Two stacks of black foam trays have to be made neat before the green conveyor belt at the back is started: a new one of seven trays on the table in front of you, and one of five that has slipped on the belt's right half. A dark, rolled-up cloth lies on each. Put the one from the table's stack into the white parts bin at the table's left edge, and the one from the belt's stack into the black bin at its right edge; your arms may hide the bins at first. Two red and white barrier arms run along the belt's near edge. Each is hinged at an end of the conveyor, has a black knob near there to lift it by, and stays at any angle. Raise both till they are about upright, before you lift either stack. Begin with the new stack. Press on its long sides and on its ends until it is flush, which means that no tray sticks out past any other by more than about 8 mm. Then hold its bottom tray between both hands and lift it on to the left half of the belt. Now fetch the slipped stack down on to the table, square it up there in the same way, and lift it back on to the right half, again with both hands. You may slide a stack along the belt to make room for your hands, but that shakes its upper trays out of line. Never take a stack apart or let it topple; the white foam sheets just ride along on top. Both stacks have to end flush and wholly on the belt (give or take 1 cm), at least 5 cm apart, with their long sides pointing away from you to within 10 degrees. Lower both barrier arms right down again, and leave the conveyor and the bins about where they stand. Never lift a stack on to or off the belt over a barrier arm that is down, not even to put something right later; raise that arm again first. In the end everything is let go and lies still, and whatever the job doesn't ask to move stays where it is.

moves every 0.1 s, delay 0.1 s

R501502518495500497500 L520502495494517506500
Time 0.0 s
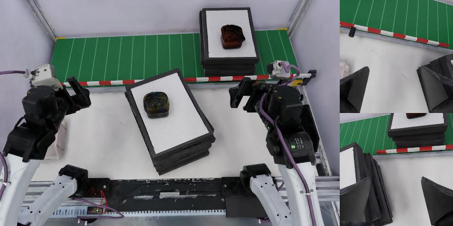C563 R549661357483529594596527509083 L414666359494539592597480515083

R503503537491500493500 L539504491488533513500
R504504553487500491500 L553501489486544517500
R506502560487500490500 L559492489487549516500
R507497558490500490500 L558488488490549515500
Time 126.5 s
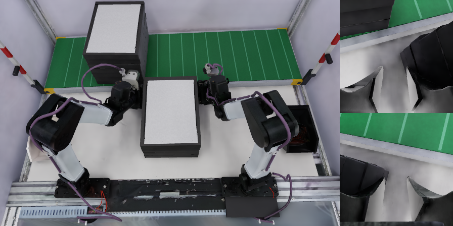C563 R522730396468554578595518526036 L460730394533555577594482472037

R452482491504482511500 L548471503507514487500
R454483492504483510500 L545473503506513488500
R479492496502492504500 L519486507504504495500
R503502501501501498500 L493499511501495503500
R512501496499501499500 L484498507500495502500
R520499491 L475496502499495501500
R519502463493501500500 L478497474495495501500
R516503436490501500500 L480498448491494501500
R507503415487500500500 L489499427489495501500
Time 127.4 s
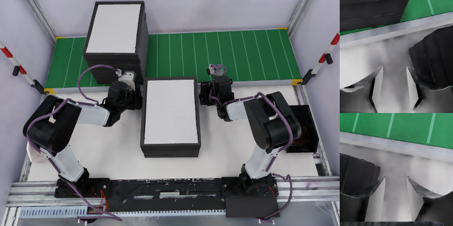C563 R528731393472557577596518522036 L454731390529558576596483476038

R502504410486500500500 L495499421488495500500
R503509413485501500500 L494504423488495500500
R507515414484502499500 L490509425487493502500
R509518419484503498500 L489510432488493502500
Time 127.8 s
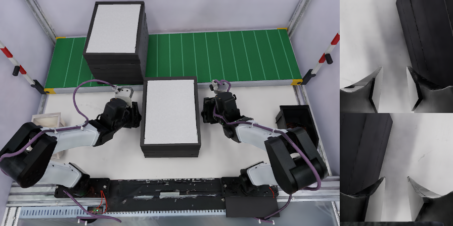C563 R528728369470562573595520523036 L455728367531563571595480476038

R509519424485503498500 L490510437489493502500
R505516437489501499500 L493509447492495501500
R502515448493499500500 L496508455494498501500
R503516465494500499500 L495509473495497502500
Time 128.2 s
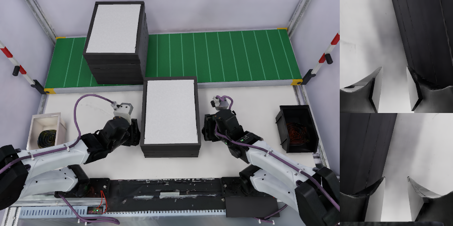C563 R526726351467565569595523524036 L457727348533567567594477476038

R506518478494501498500 L492509487496495503500
R509518488494503498500 L490508497497494503500
R508517491495502498500 L491507499498495503500
R506515492496502498500 L492506500499496503500
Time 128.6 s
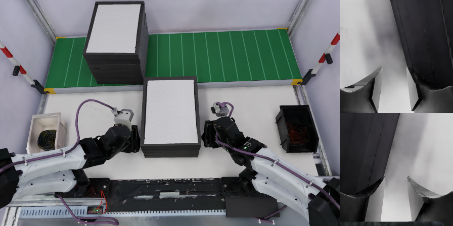C563 R526727346466566567594524524036 L457728343534568565594476476038

R505514492496501498500 L493505500499497502500
R504511494497501499500 L494505500499497502500
R502506496 L495504500
R500502498 L497503500
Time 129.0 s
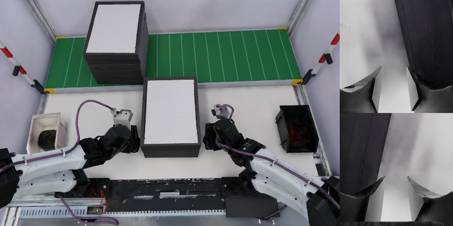C563 R528730344469569566595522521036 L456729343531569565595477478038

L498501500
hold
hold
hold
hold
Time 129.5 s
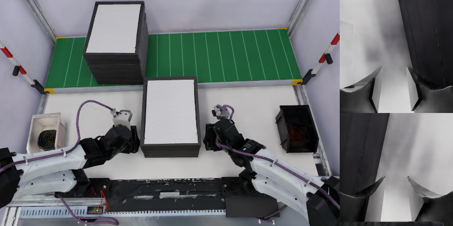C563 R528731343469569565595523521036 L455730343530570565595478479038

hold
hold
R495500499500501500500 L505500499501499499500
R491501499501503501500 L510500498501498499500
R487500497 L515500496
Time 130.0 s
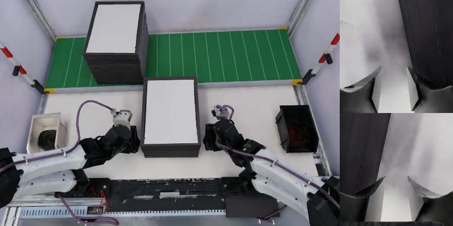C563 R527730343468569565595523522036 L455730343529570565596478480038

R487498498501503500500 L519498495
R487496501501503501500 L522491498502500496500
R486491503502502503500 L525485502503501494500
R474476508505498512500 L541468506505504483500
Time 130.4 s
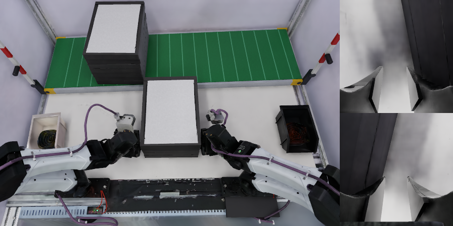C563 R524733339469572562595521523036 L456733339527573563596482481038

R460460512509494520500 L557453508506507474500
R454451515510492524500 L565444508507508469500
R448445515511490527500 L571436507507510466500
R451449514511490524500 L565441507507510469500
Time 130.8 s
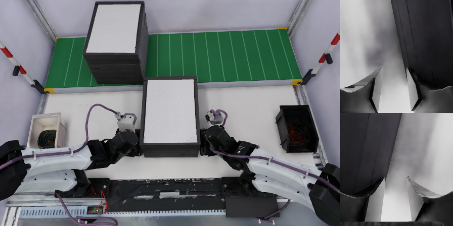C563 R522733339467571563594524522036 L459732340530570564595477481037

R455452514510491523500 L562444506507510471500
R459456513509492520500 L557449506506509475500
R463460512509493517500 L552453505506508478500
R486478509505496506500 L523474503504505492500
R510496505502499494500 L494495501501503506500
R511486515506497497500 L493487509504505503500
R511477524509494501500 L494479517507508499500
R501465547524490505500 L506467539521512493500
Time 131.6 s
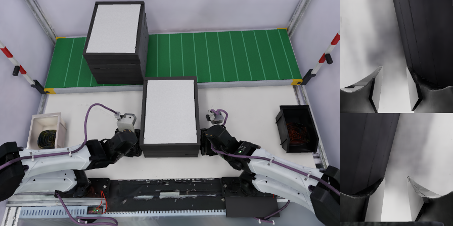C563 R523732339467571563594523524036 L458731340529571564596479480038

R488456562538484507500 L518461554533517490500
R482461565543480505500 L521470557538520493500
R485469562543481502500 L522471557539521494500
R488476554537484501495 L519475550535518496494
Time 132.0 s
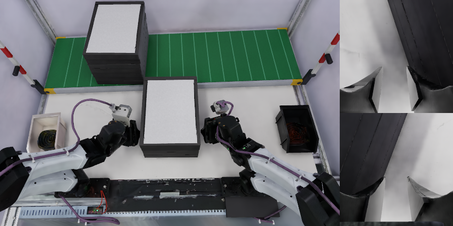C563 R525726353461555574592521533036 L456726352536557574593480470038

R489475550535486502495 L518477545532516496494
R489487535523489501500 L518486531522513497500
R490500521513492500500 L515500519512510499500
R490495513509494500500 L514496510508508498500
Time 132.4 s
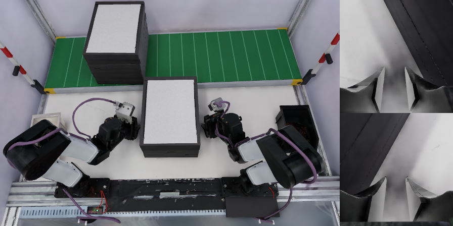C563 R526733363455545577589511545032 L455733363541546579590492458032

R493492509508496501500 L513490507507506497500
R496492506505497501500 L511490504505505497500
R496492505505498501500 L510490503504504497500
R496493505504498501500 L510490503504504497500
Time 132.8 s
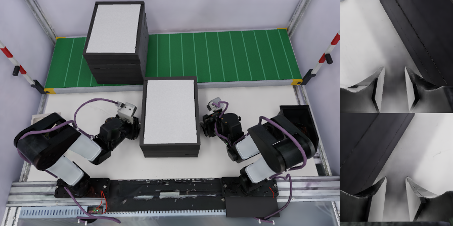C563 R525734365454542578588509547032 L456733365543544579589494455032

R497493505504498500500 L510491503504504497500
R497494504504498500500 L509491503504504498500
R498495504503498500500 L507493503503503498500
R498496503 L505494502502502499500
